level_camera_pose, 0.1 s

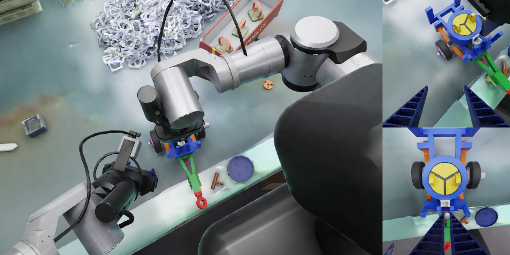R -25 770 260, -2 100 8, 94 0 35, 11. L -135 765 177, 16 82 55, 96 0 -28, 65. Camera 918, 0 94 35, 100 0 0
R494693315498600508594500535011 L466691294516582555596500472065

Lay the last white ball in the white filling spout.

R493694315497600508594500535000
